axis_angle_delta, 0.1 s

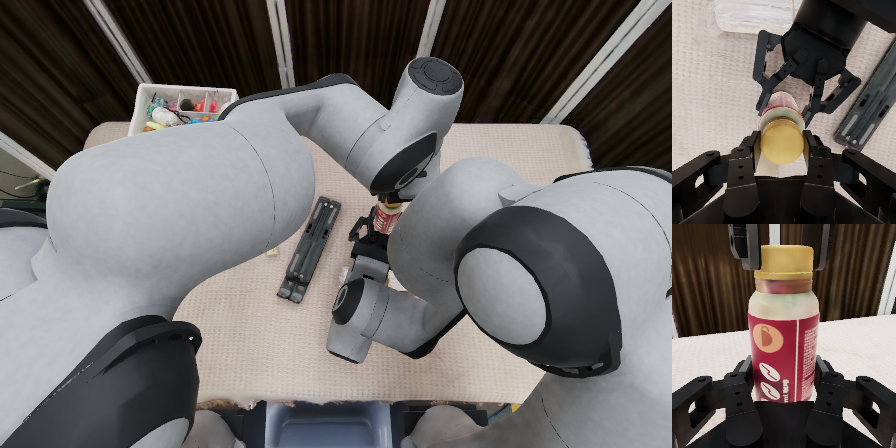R 470 -153 80, 93 -33 -16, -34 -94 0, 48. L 476 -156 178, 1 2 -100, -10 99 1, 37. Camera 144 -36 845, 37 0 -93, -2 -100 -1

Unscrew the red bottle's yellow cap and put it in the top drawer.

right position: -0.2 0.1 -0.1; rotation: -0.42 0.87 0.25 0.4; gripper: 0.8
left position: -0.1 0.0 -0.2; rotation: -0.04 0.01 1.00 31.3; gripper: 0.0
